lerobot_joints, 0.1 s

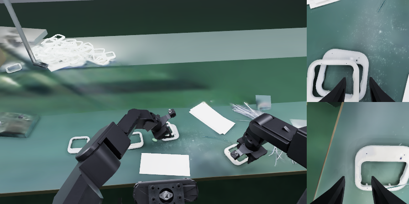R joints -62 51 81 -73 21 73 -8, 435 -398 33, 0 0 -100, 91 41 0, 40. L joints 61 5 -55 21 30 -49 -30, 587 -81 43, 16 -60 -79, -96 -27 2, 36. Camera -46 25 858, 72 -5 -69, -7 -100 -1
{"right_j1.pos": -62.3, "right_j2.pos": 51.5, "right_j3.pos": 80.9, "right_j4.pos": -72.7, "right_j5.pos": 20.9, "right_j6.pos": 73.0, "right_j7.pos": -7.6, "right_grip.pos": 40, "left_j1.pos": 60.6, "left_j2.pos": 4.9, "left_j3.pos": -55.2, "left_j4.pos": 21.5, "left_j5.pos": 29.7, "left_j6.pos": -49.1, "left_j7.pos": -29.9, "left_grip.pos": 36}

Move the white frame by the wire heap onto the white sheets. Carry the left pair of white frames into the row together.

{"right_j1.pos": -62.5, "right_j2.pos": 51.4, "right_j3.pos": 81.1, "right_j4.pos": -72.3, "right_j5.pos": 20.8, "right_j6.pos": 72.9, "right_j7.pos": -7.6, "right_grip.pos": 40, "left_j1.pos": 61.1, "left_j2.pos": 4.8, "left_j3.pos": -55.5, "left_j4.pos": 21.3, "left_j5.pos": 29.5, "left_j6.pos": -49.3, "left_j7.pos": -29.9, "left_grip.pos": 37}
